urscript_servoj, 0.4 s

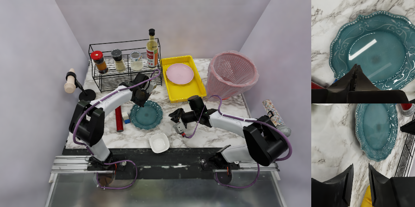R joints 30 82 34 -3 -44 -102, 238 -52 67, 2 83 -56, 52 47 72, 28. L joints -30 99 71 -38 3 6, 324 118 75, 33 -24 -91, -59 -80 0, 0. Camera -113 44 852, 49 -1 -87, -1 -100 0
servoj([0.5307, 1.4289, 0.5903, -0.0568, -0.7741, -1.7719]) # right
rq_move(173) # right
servoj([-0.5164, 1.7300, 1.2406, -0.6608, 0.0490, 0.1085]) # left
rq_move(255) # left

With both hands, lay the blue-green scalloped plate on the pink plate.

servoj([0.5980, 1.4206, 0.4825, 0.1838, -0.8520, -1.8183]) # right
rq_move(175) # right
